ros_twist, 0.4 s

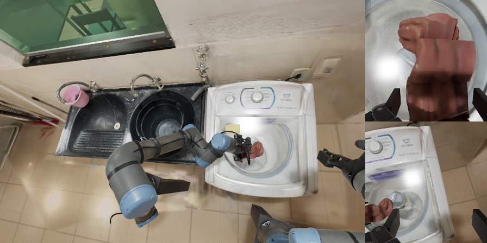R 369 -434 438, 50 2 -87, 0 -100 -2, 87. L 379 -143 36, 13 -33 -94, -97 -23 -5, 88. Camera 192 -156 1120, 23 35 -91, 30 -91 -28

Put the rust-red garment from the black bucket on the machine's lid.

right_twist: {linear: {x: 0.000, y: 0.000, z: 0.000}, angular: {x: 0.00, y: 0.00, z: 0.00}}
right_gripper: {position: 0.087}
left_twist: {linear: {x: -0.008, y: 0.007, z: 0.042}, angular: {x: 0.00, y: -0.01, z: 0.00}}
left_gripper: {position: 0.088}
